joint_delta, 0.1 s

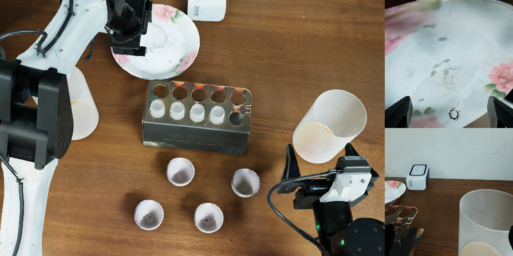R joints 1 1 1 -5 -2 3, 245 -238 183, 99 7 -9, 6 -100 -4, 99. L joints -14 142 125 -51 14 -97, 546 80 65, 30 -32 -90, 93 -11 35, 66. Camera 4 3 856, 38 -4 -92, 1 -100 4

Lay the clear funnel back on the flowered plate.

L507532509501526422496
